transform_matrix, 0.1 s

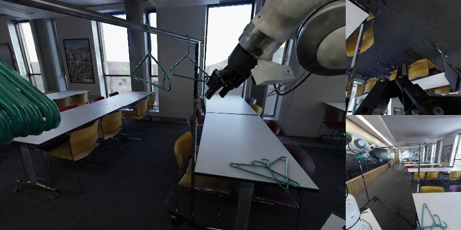R 412 302 633, 63 1 -77, 0 100 2, 59. Camera 48 703 732, 80 -53 -30, -55 -83 -1
matrix: -0.774 0.000 0.633 0.412 0.011 1.000 0.014 0.302 -0.633 0.018 -0.774 0.633; gripper: 0.059

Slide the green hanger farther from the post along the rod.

matrix: -0.696 0.068 0.714 0.420 0.051 0.998 -0.045 0.373 -0.716 0.005 -0.698 0.685; gripper: 0.053
